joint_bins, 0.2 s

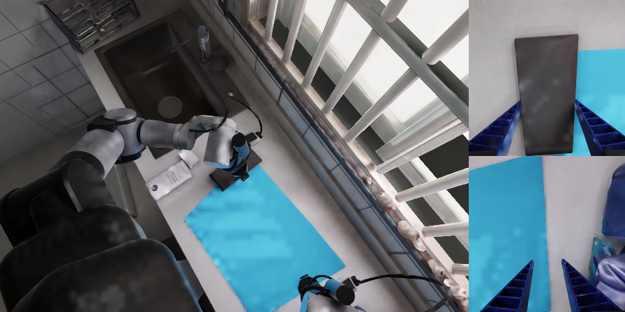R joints -28 -40 18 -116 -44 109 -45, 332 -237 66, 14 -1 -99, -8 -100 0, 42. L joints -29 42 -28 -107 42 91 41, 365 211 16, 20 -4 -98, 11 -99 6, 76. Camera 213 -23 978, 17 27 -95, 85 -53 0

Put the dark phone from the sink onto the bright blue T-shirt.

128 128 128 128 128 128 128 101 126 129 131 123 131 135 126 126
